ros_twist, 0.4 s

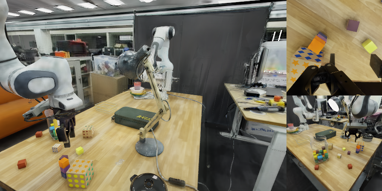R 456 32 119, 2 1 -100, 78 63 2, 62. Camera 155 -488 490, 83 46 -30, 49 -87 2

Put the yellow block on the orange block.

twist: {linear: {x: 0.040, y: 0.022, z: -0.025}, angular: {x: 0.01, y: 0.01, z: 0.60}}
gripper: {position: 0.061}
